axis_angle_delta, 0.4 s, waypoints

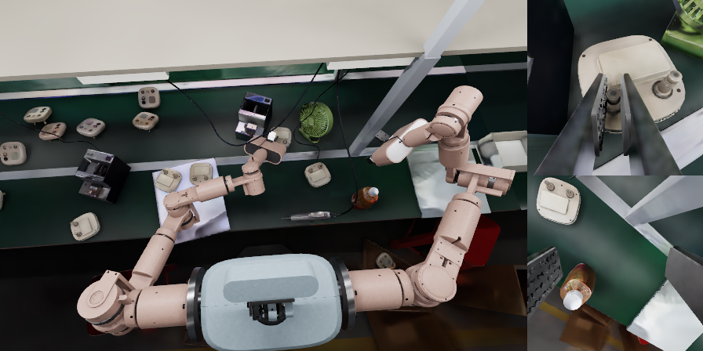R 417 -407 291, 26 1 -96, 60 -78 16, 82. L 609 -76 65, 66 -34 -67, -45 -89 0, 9. Camera 61 9 1125, 34 -2 -94, -7 -100 0

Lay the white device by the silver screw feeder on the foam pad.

right position: 0.0 0.0 0.0
left position: 0.2 0.1 1.5; rotation: 0.61 -0.49 0.62 0.6; gripper: 0.0
